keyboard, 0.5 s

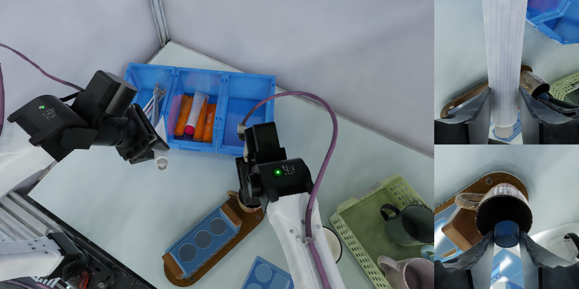R 78 631 189, -6 94 35, 99 0 16, 26. L -140 556 272, 30 87 40, 80 -46 39, 27. Camera 770, -1 89 45, 100 2 0

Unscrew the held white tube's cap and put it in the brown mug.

R> a2 f27 w3 x26 L> x27
